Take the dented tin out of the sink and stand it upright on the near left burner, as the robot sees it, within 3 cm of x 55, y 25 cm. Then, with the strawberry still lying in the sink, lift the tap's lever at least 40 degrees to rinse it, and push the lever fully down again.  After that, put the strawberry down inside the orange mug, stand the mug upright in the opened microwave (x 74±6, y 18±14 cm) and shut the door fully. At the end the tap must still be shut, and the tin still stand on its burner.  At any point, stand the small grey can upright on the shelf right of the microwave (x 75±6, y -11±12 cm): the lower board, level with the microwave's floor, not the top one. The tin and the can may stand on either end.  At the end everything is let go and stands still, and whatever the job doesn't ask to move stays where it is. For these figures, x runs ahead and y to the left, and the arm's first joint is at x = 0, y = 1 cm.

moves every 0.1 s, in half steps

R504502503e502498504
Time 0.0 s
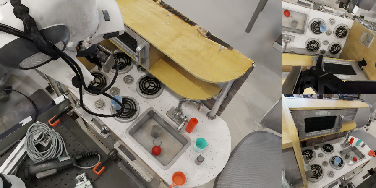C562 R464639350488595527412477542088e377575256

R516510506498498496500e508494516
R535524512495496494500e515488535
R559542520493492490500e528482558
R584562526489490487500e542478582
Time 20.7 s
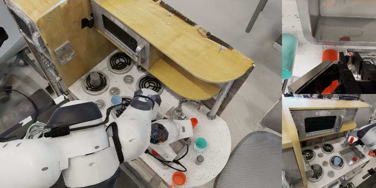C562 R541778360532587539423500564021e469642292

R504452509468502527490
R506458508463502529490
R506470508473504522490
R504482507486504511490
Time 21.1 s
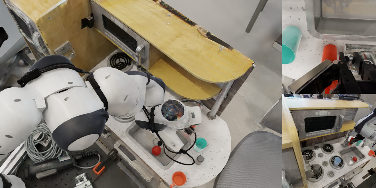C562 R542771361520595522423501564021e458630316

R501500502494502505490
R497508499
R497508499
R497508499
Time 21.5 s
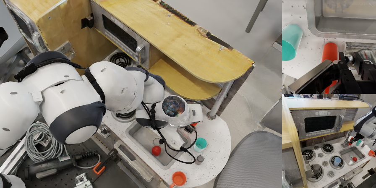C562 R542770361519596521423502564021e456629319

R497510499
R497510499
R497510499
R497510499
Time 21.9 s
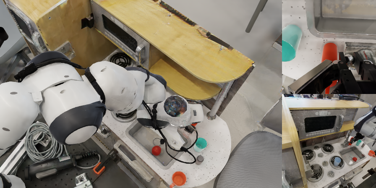C562 R542770361518596521423500564021e456629319

R497510499
R497510499
R497510499
R496518495
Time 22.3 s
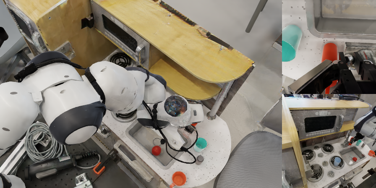C562 R542770361518596521423500564021e456629319

R492528493497500504490
R491542491
R490554489
R492552493
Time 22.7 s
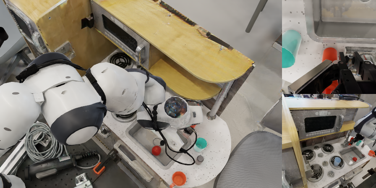C562 R541772360516597520424500565021e457630319

R497550499501498497490
R502544504504498494490
R505540506507498492490
R507538510509498491490
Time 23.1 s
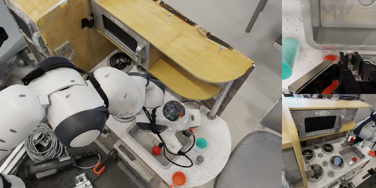C562 R540778359517597520424499565021e458634318

R507532510509496491490
R511530513520496481490
R511528514531496472490
R511522514540496463490
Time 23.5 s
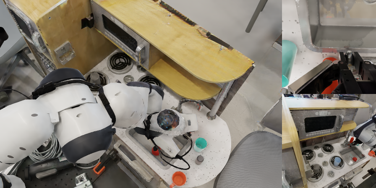C562 R541781360524593529424499565021e463639308

R511512513545498460490
R507508510532498471490
R507508510522500481490
R506506508507502488490
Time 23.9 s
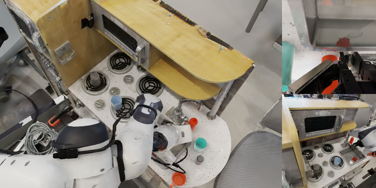C562 R541782360533583545423496563021e470650285

R506506508499502489490
R506506508497502490490
R506506508498502492490
R506506508498502492490
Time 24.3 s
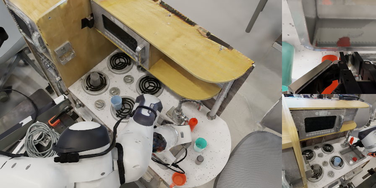C562 R541782360534583545423497564021e470651284

R506506508498500492490
R506506508498500492490
R506506508498500492490
R506506508498500492490
R506506508498500492490
R506506508498500492490
R502502504498500492538
R500496500498500492538
R491482491496500493538
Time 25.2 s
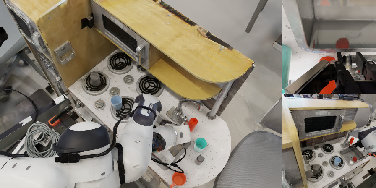C562 R540783361533583545423496564030e470651284

R491462478496500493529
R479444457486496498521
R466432439476490505512
R453438427463484516500
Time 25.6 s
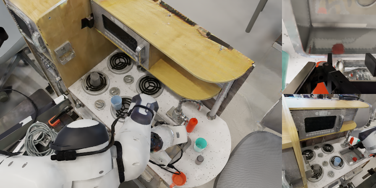C562 R534782357528586542421496561060e469645286

R443444425453478523500
R444446431449476523500
R445444442446478522500
R443452452449480518500
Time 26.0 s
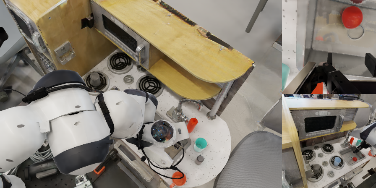C562 R525781347508597521413497550060e462628306

R442466455451480517500
R454490465463484511500
R468508471472488507500
R485514483486494503500
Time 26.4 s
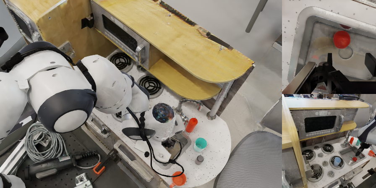C562 R516780341499600502410498543060e452624322

R500516491493496499500
R509510500
R513502509
R515496517502498495500
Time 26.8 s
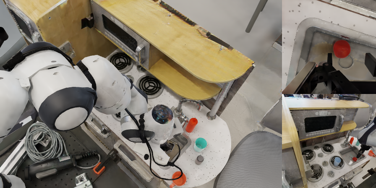C562 R515782338498600498410499543060e452625324

R517494521504498494500
R514494520505498496500
R511496514
R506498508
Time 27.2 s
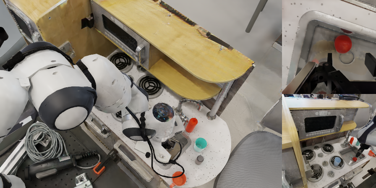C562 R517781340499600499409499542060e451625324

R503500505
R501502502
hold
hold
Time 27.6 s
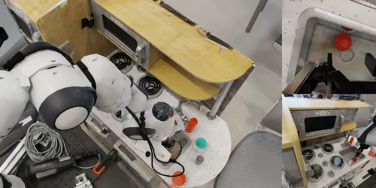C562 R517781341500600500409500542060e451625324

R500502496
R500502496
hold
hold
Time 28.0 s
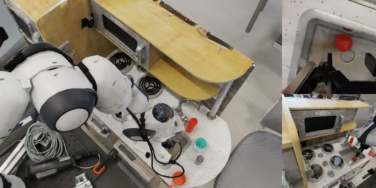C562 R517782341500600500410500543060e452625323

hold
hold
hold
hold
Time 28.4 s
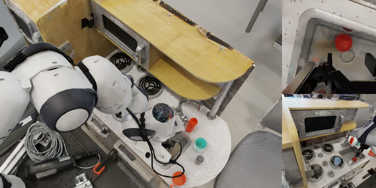C562 R517782341500600500409500542060e452625323

hold
R497510499500500500508
R497522499500500500508
R497544499500500500506
R500558500
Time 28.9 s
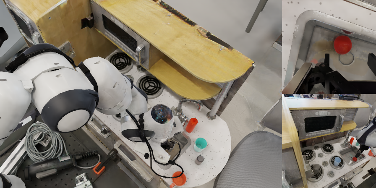C562 R516784340499600500409500542068e453627324

R504564500
R510550502
R512542505
R512536507
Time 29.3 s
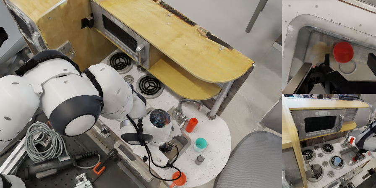C562 R515791340499600499409500542067e454633324

R513532509
R512530507
R512528505
R510526506
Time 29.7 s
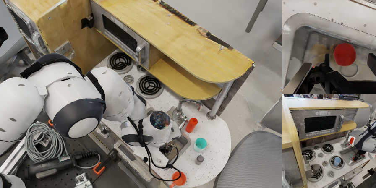C562 R515795340499600500409500542067e455636324

R510526506
R510526506
R509520505
R509514505
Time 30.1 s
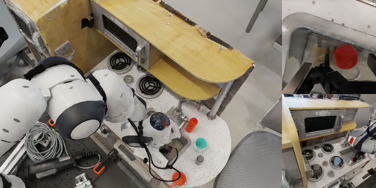C562 R515798340499600500409500542067e456639324

R509508505
R509504505
R507504505
R506504504
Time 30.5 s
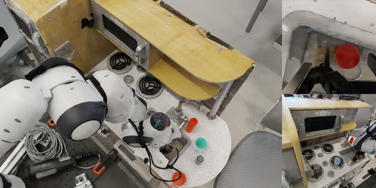C562 R516798340500600500409500542067e456640324

R504504503
hold
hold
hold
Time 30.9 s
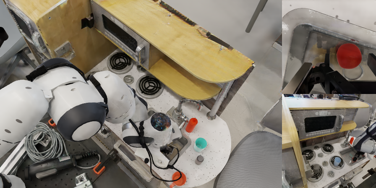C562 R517799341500600500409500542067e456641324

hold
hold
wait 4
R497498499498500501460
R497498499498500501460
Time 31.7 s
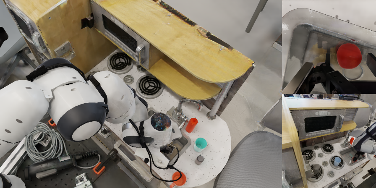C562 R517799341500600500409500542060e456641324

R497498499498500501460
R498498501498500501460
R498498501498500501460
R500498500500500500460
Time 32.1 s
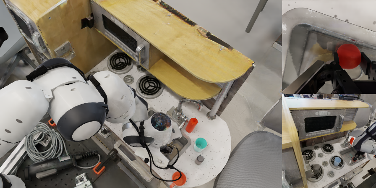C562 R517799341499600500409499542040e456641324

R499498498499500498460
R499498498499500498460
hold
hold
R501498497
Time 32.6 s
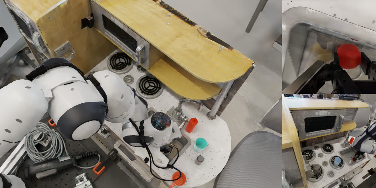C562 R517799341500600500409499542040e456640324

R500498496
R501478497
R502458499
R504412503
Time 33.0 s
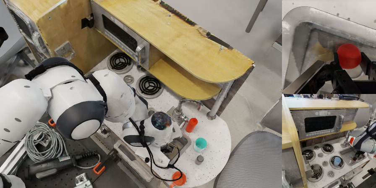C562 R517798341500600500409500542040e456640324

R500372504
R495340504
R487322504
R482322495501502506490
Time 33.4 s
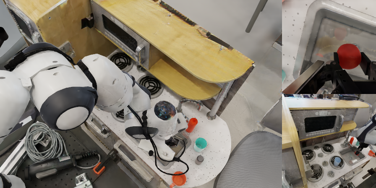C562 R522777343503600501409502541040e451624324

R479328488501504506490
R490360461506504504490
R501388437511502499490
R512430416514500497490
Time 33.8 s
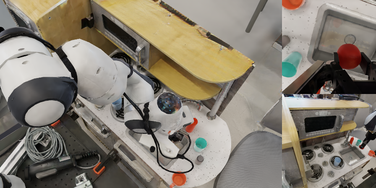C562 R523758341503600504410501543040e445609320

R523460406518498496490
R533480408522498491490
R527488436518498491490
R531490440518498491490
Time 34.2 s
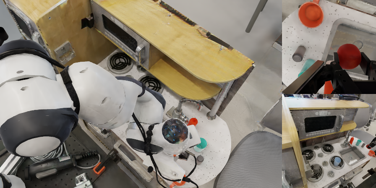C562 R527755325505599513410499543040e450604304

R535490445519498489490
R541488438522496487490
R538488446519498489490
R539500439519498489490
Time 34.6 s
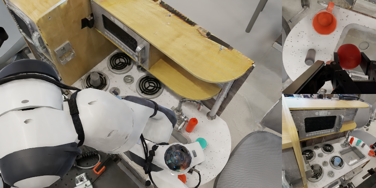C562 R531755315508597522410498543040e454605293

R544512439518498487490
R544518449518498487490
R539544465513500489490
R536562482507500492490
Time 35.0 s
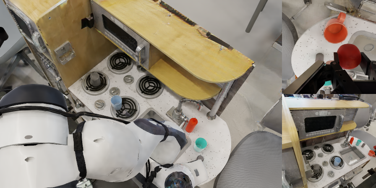C562 R534757307511595529409498542040e457607282

R532572498505500493490
R530570507503500492490
R530556507503500492490
R530544503504502494490
